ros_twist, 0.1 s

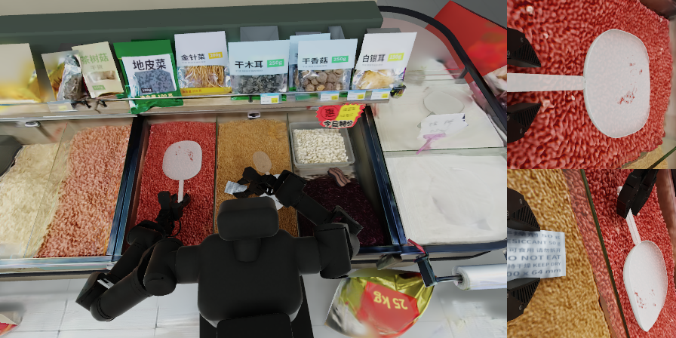R 446 32 52, 28 66 -69, 93 -38 2, 59. L 443 312 24, 78 -6 -62, -6 -100 2, 46. Camera -195 -9 1281, 52 -3 -85, -8 -100 -1

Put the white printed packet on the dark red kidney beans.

right_twist: {linear: {x: -0.015, y: -0.078, z: 0.132}, angular: {x: 0.11, y: -0.06, z: -0.14}}
right_gripper: {position: 0.018}
left_twist: {linear: {x: -0.068, y: -0.037, z: 0.092}, angular: {x: 0.00, y: 0.00, z: 0.00}}
left_gripper: {position: 0.046}
